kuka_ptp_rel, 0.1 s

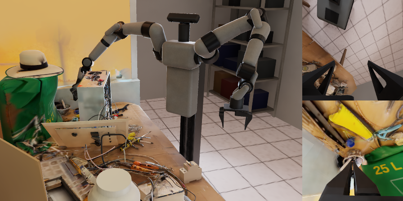R joints -60 88 -94 -70 -45 -21 -5, 284 -617 96, 30 -23 -93, 83 55 13, 4. L joints -31 129 -51 -135 -55 -43 -19, 239 392 170, 0 0 -100, -37 93 0, 89. Torso joints 651. Base. Camera 1388 789 713, -76 -56 -34, -59 80 0

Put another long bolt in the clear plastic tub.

R: PTP_REL {A1 2.80, A2 -3.22, A3 3.21, A4 5.56, A5 0.64, A6 -0.01, A7 1.33}
R: GRIP(0.0)
